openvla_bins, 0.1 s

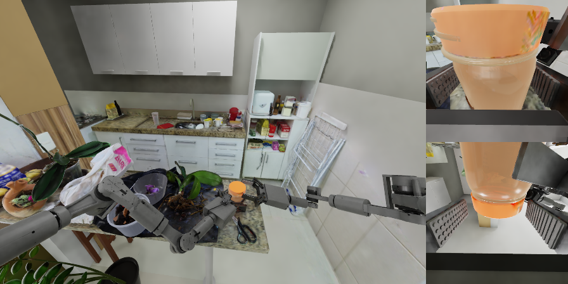R 136 211 666, -97 -24 2, -14 50 -86, 77. L 118 251 698, 60 -17 78, 79 29 -54, 77. Base. Camera 594, 1 -88 -47

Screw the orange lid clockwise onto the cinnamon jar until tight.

130 129 124 132 127 118 254 128 128 128 128 128 128 212 128 128 128
